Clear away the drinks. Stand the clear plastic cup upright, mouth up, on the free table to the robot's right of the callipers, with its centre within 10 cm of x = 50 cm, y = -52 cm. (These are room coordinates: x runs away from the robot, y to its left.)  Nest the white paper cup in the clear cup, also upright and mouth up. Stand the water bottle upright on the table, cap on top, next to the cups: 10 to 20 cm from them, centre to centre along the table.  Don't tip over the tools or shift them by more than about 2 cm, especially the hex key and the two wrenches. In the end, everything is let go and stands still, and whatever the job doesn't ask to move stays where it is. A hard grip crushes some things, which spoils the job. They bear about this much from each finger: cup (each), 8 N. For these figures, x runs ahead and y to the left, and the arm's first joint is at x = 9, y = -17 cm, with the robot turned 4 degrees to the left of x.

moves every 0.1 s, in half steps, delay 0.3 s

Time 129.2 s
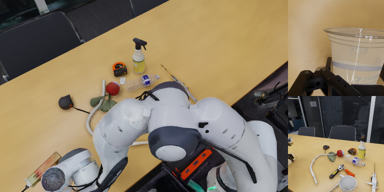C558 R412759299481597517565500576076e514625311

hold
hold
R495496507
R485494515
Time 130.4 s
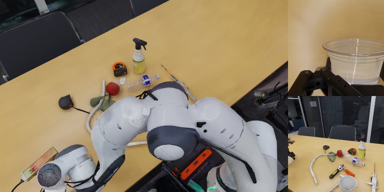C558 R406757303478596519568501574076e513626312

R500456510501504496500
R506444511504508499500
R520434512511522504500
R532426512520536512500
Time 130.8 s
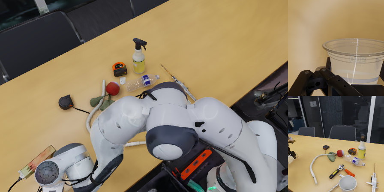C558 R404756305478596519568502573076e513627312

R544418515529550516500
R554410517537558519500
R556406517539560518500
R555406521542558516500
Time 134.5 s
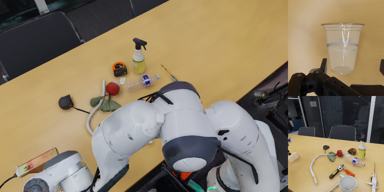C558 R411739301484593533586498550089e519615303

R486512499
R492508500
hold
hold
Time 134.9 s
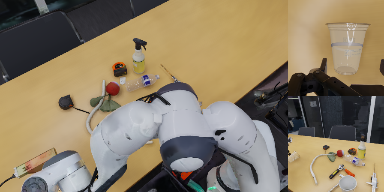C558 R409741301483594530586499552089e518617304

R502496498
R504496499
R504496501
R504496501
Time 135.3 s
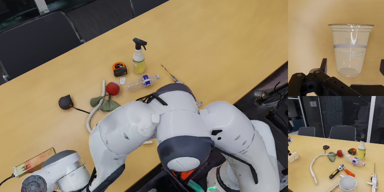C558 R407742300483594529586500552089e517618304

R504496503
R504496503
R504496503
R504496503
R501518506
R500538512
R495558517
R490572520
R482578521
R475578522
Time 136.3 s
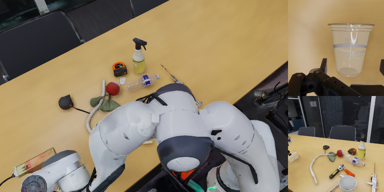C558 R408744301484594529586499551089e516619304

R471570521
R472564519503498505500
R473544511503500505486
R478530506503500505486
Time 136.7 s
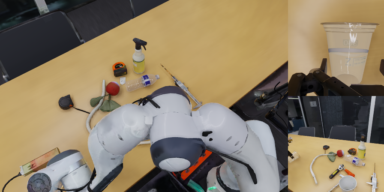C558 R408753304485595528586498551089e514623305

R481516502503500505489
R483510503503498505500
R485508501503498505500
R487510502503498505500
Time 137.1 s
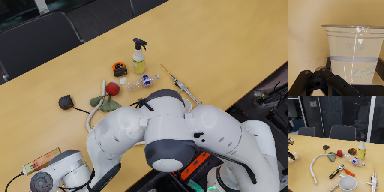C558 R407758305485595528586499551075e511628306

R489512502
R492510500
R494506499
hold
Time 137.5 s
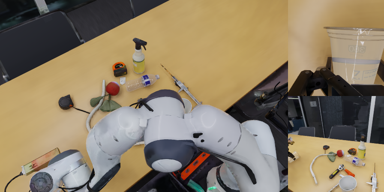C558 R405759306483594528585499552075e511629306

R492496509
R488492522
R484490531
R482492537
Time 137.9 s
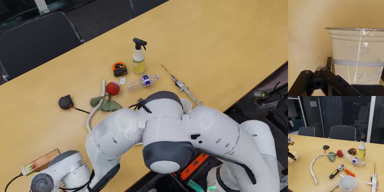C558 R405760306483594529585500552075e510630306

R484492538
R486494538
R492498529
R499500516497498493500
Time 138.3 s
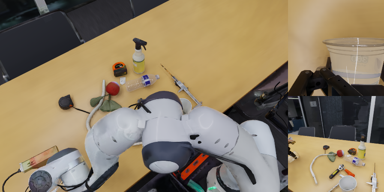C558 R401758310481593530586501551075e510631307

R502490511504498499500
R502480511512498502500
R501468516525498509500
R500458518533500517500
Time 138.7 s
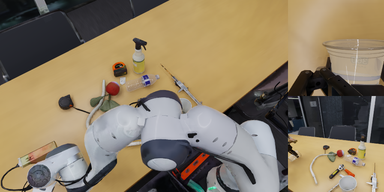C558 R399757313480593531586502551075e509632307

R501450516539502522500
R507446516542502525500
R513444515544504525500
R517442518544506525500
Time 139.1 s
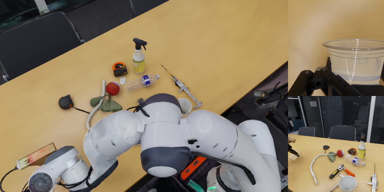C558 R396754316473586544585500552075e509631302

R528432524545516521500
R537420530543526519500
R552406535540538516500
R562396537536546513500
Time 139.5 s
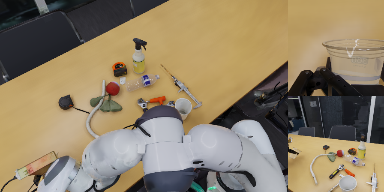C558 R394749317462571559585501552075e510630292

R562402537529544510500
R559416532523540507500
R546446525514528503500
R537470518506520499500
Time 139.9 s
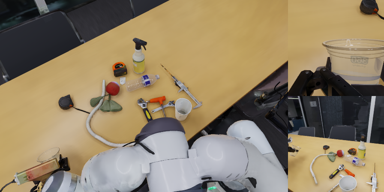C558 R397737320467554578592501538075e511628284

R532486514501512496500
R528492512501510496500
R527494509499510496500
R527494507499508496500
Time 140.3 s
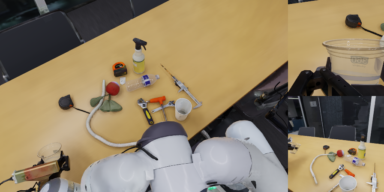C558 R400730322474546585596502528075e513627281

R524494505499506496500
R518494501
R515496499
R511498498
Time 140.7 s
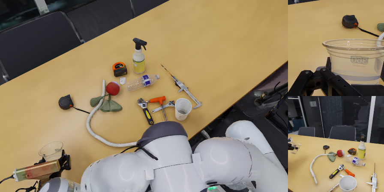C558 R402729324477546586597502525075e513627281

R507500497
hold
hold
hold
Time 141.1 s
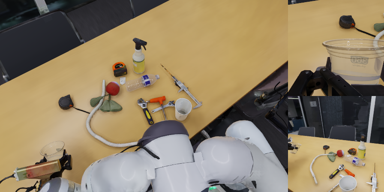C558 R404728324478547586597501524075e513626281

R497502504
R497502504
R498502502
hold
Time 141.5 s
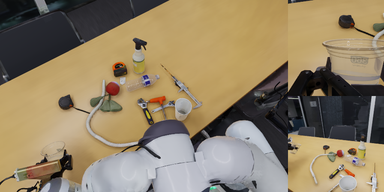C558 R404728324479547586597500524075e514625281

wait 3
R513500525504504501500
R531500551508510502500
R558500589514516503500
R579498615517522505500
R594494633521524508500
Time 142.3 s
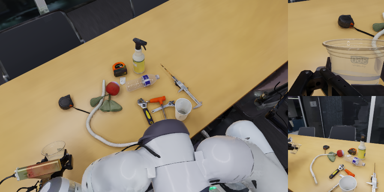C558 R405729325480547586597499523075e514625282

R599490638523524509500
R606488635523526507500
R611486630521528506500
R617486621519530506500
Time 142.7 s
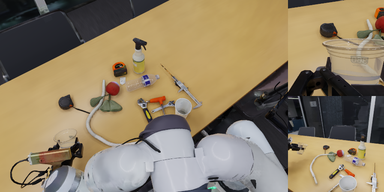C558 R416730341490540591599497512075e514625284

R622486614519532506500
R630484607517534505500
R635486602515536507500
R640486595511538506500
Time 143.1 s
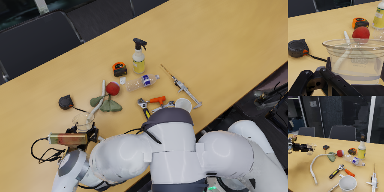C558 R433730362505532595600496496075e514623288

R643486591511540506500
R646486586509540506500
R647486582509542506500
R648486578509542506500
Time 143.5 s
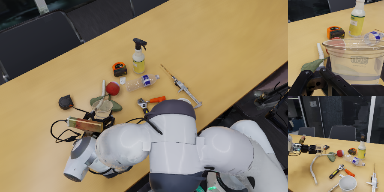C558 R453730378523525594597496477075e514622293

R648486578509542504500
R648486576507544504500
R649486574507544505500
R649486572507544505500
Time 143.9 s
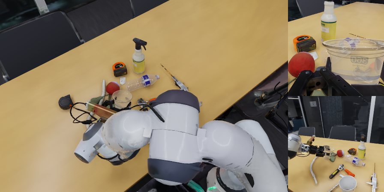C558 R476729391543522588590496457075e515621299

R649486570509544506500
R652486566509546504500
R650486564509546504500
R651488562509546504500
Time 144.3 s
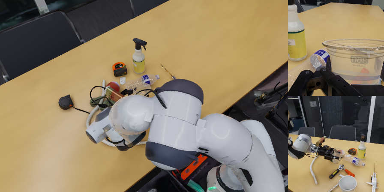C558 R502729404564520574576496435075e516620308

R649490562509546504500
R651492560510546502500
R650494558510546500500
R652496556509546498500
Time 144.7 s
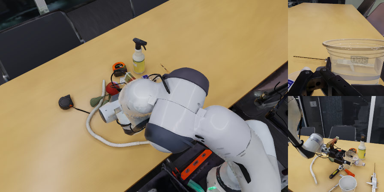C558 R524729412578520559561496421075e518620316

R650498554507546497500
R648498554507548497500
R647498553507548495500
R647500549507548495500
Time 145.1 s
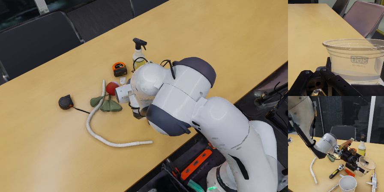C558 R549729418590520538539498408075e522621327

R648500545507548495500
R649502539505548495500
R650502536505548495500
R653502532505548495500
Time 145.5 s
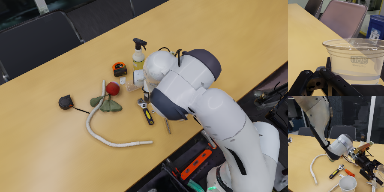C558 R574730423597519513514498401075e526624338

R653502532505548493500
R643502532505546493500
R632504534505542493500
R599516534504532493500
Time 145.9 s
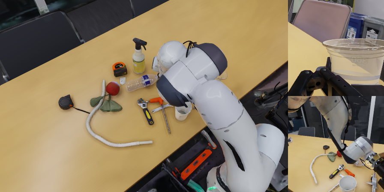C558 R599731424597519487488497401075e533630350

R569526534504522493500
R533542531504512493500
R507554528504504493500
R491550527504500493500
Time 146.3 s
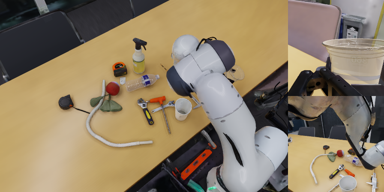C558 R620733425592520466466497406075e542637361

R484542528504498493500
R484530528504498491500
R484522528505500493500
R486520528505500493500
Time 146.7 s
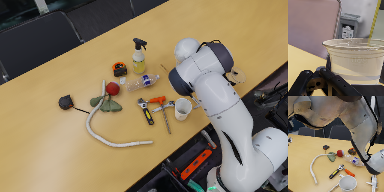C558 R624741425591520462462497407075e544644365

R487520526507500493500
R478514528507500493500
R471508531507500493500
R463504533507500493500
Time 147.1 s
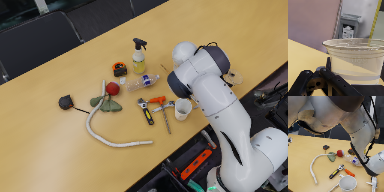C558 R622745427591519463463496407075e543649366

R459500535507500493500
R470500529505500493500
R481500525505500493500
R492500519505498495514
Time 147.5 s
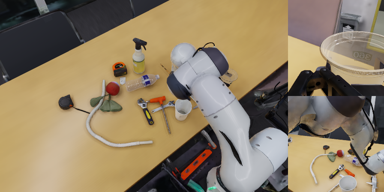C558 R618746428591518462462496407075e543651367

R497500518505498495514
R497498516505498495511
R497498516505498495500
R479498522505498495500
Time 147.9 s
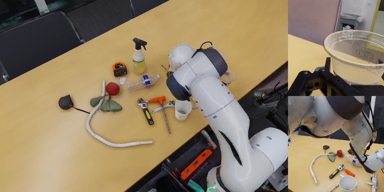C558 R615746429591518462462497407083e543653367

R460498527505500495500
R441496531506500503500
R428494533508500510500
R429478529509500516500
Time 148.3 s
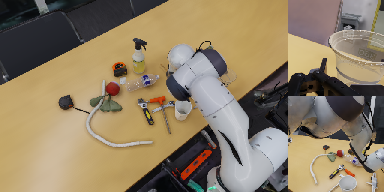C558 R613746432591518463463498407089e542654367

R436462526509500518500
R441438519508500522500
R442420513508500524500
R450420506506500524500
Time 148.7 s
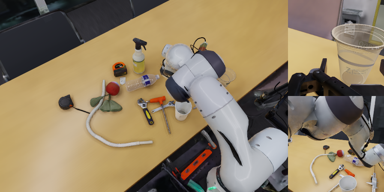C558 R605745436590523464463501407089e542655367

R456430497504500521500
R470456486499500514500
R483478480498500508500
R490494478
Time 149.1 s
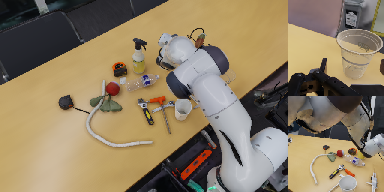C558 R597735442587534466463502407089e542647365

R494500478
R494500480
R493496484
R494494489
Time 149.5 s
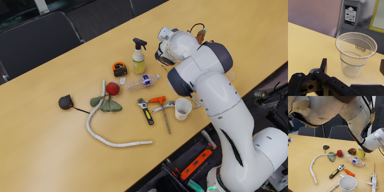C558 R596732442586537465462501407089e543643364

R495494493
R499496496
hold
R504502503
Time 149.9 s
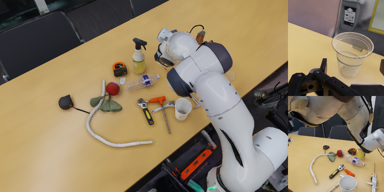C558 R595732440586536465462500407089e542642364

R503504507
R503504507
R501504506
R501502504
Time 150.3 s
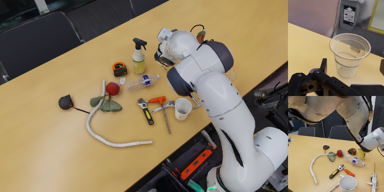C558 R595731439586537465462500407089e542640363

R501502504
R501502504
R502502502
R502502502
R486484487504492511500
R473468470510484524500
R447438439514470543500
R427406406515462558500
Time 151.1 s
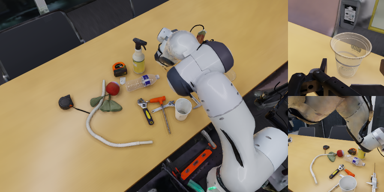C558 R595732440586538466464500407089e542636361

R407398370512452563500
R401406332504446564500
R400430301496440554500
R402454283492434543500
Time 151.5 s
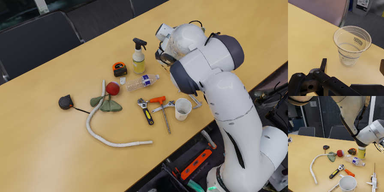C558 R587726440582554482477502403089e544622352

R400474283490432531500
R396486300494430521500
R394496324498430508500
R396504345502430498500
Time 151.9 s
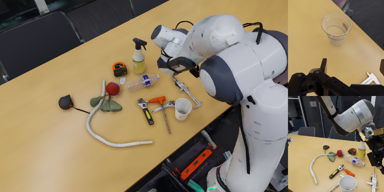C558 R568716417569572507511500401089e560595327

R401520360511434484500
R405534373519436475500
R413554391530442463500
R421566405538446452500
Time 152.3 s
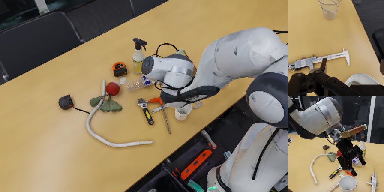C558 R551717391561573530545499411089e571587312

R438568433539458455500
R445568457538468461500
R462560488528482473500
R471548511520492481500
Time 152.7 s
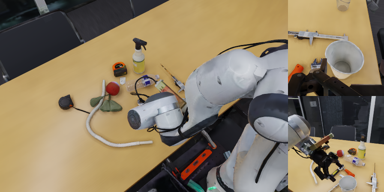C558 R539725374559560554567500426089e564588308

R479526524513498488500
R482506527512498492500
R485490526509498496500
R488484522509498496500
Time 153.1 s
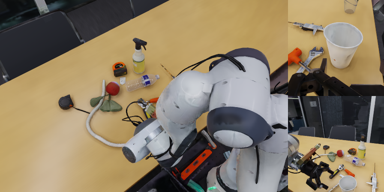C558 R535737367560546566575499433089e545595310

R490482520509500496500
R490482520509500496500
R491488517507500497500
R494494511
